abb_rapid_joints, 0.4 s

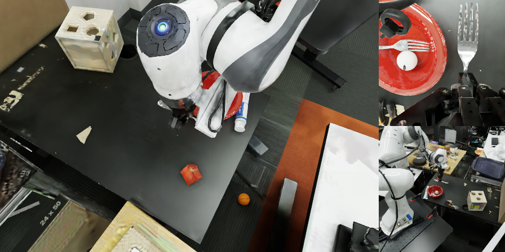R joints 42 57 -26 -97 30 134 68, 558 167 110, -22 -10 -97, 91 35 -24, 6. Camera 766 409 653, -30 -35 -89, -76 66 0
MoveAbsJ [41.8,57.4,-26.5,-97.1,29.6,133.7,68.4], vmax, fine, tool0;
g_MoveTo 6.0;

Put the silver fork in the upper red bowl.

MoveAbsJ [55.9,48.1,-32.8,-121.2,20.5,150.6,62.8], vmax, fine, tool0;
g_MoveTo 0.0;
